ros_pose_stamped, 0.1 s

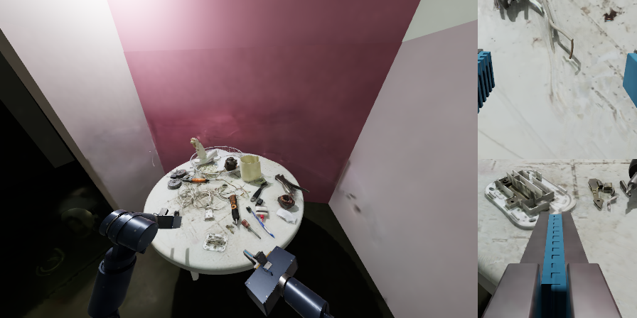R 410 -29 108, 68 61 -41, 67 -75 0, 0. L 541 314 112, 59 0 -80, 0 -100 0, 58. Base. Camera 142 -1 666, 88 1 -48, 1 -100 0
right_pose: {position: {x: 0.4104, y: -0.0288, z: 0.1076}, orientation: {x: -0.786, y: -0.298, z: -0.505, w: 0.195}}
right_gripper: {position: 0.0000}
left_pose: {position: {x: 0.5414, y: 0.3142, z: 0.1117}, orientation: {x: 0.950, y: -0.002, z: 0.312, w: 0.001}}
left_gripper: {position: 0.0577}
base: {forward: 0.0000, left: 0.0000, turn_left: 0.000}

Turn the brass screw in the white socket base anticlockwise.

left_pose: {position: {x: 0.5413, y: 0.3143, z: 0.1116}, orientation: {x: 0.950, y: -0.002, z: 0.313, w: 0.001}}
left_gripper: {position: 0.0562}
base: {forward: 0.0097, left: 0.0015, turn_left: -0.004}
